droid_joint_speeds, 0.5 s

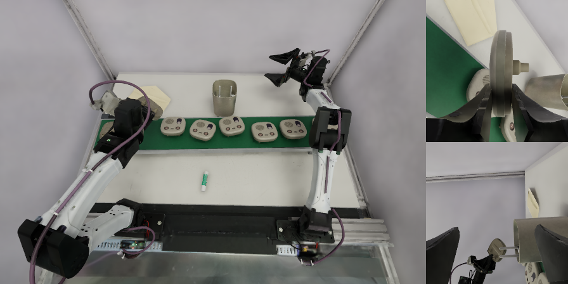R joints -4 147 120 25 -57 90, 637 -193 196, 61 79 -2, -4 0 -100, 88. L joints -15 57 48 -15 -31 -55, 336 281 238, 88 29 -39, 48 -62 62, 23. Camera -124 11 844, 50 3 -87, 5 -100 -1

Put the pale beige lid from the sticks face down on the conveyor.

[0.00, 0.00, 0.00, 0.00, 0.00, 0.00, 0.00, 0.38, -0.01, -0.38, 0.27, 0.18, -0.67, 0.87]
